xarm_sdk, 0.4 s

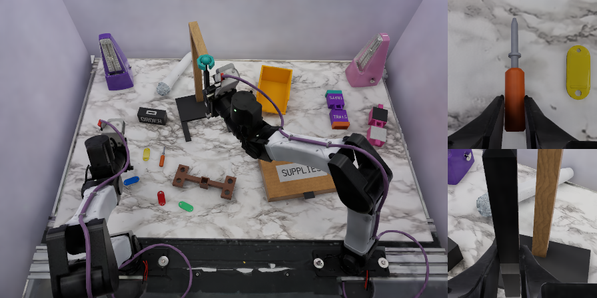R 425 96 226, 85 52 -2, 52 -85 0, 12. L 305 354 65, 84 5 -53, 6 -100 0, 13. Camera -175 60 936, 50 -1 -87, 0 -100 1
right.set_servo_cartesian([424.8, 96.1, 226.3, 174.0, -89.0, 37.5])
right.set_gripper_position(120)
left.set_servo_cartesian([305.0, 354.4, 65.4, -179.8, -57.7, 3.4])
left.set_gripper_position(126)

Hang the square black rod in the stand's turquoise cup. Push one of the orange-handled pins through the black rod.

right.set_servo_cartesian([424.9, 97.1, 223.9, 179.7, -88.7, 32.2])
right.set_gripper_position(402)
left.set_servo_cartesian([305.1, 354.3, 65.3, -179.9, -57.7, 3.5])
left.set_gripper_position(0)
